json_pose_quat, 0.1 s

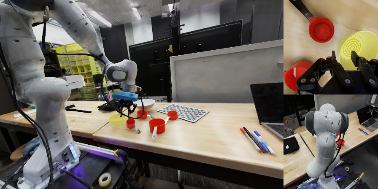R 312 -174 48, -6 24 -97, -25 93 25, 44. Camera -273 -560 337, 90 38 -23, 36 -92 -13
{"arm": {"position": [0.312, -0.174, 0.048], "rotation": [0.012, 0.131, -0.983, -0.126], "gripper": 0.044}}

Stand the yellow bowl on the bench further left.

{"arm": {"position": [0.315, -0.179, 0.032], "rotation": [0.015, 0.135, -0.984, -0.115]}}
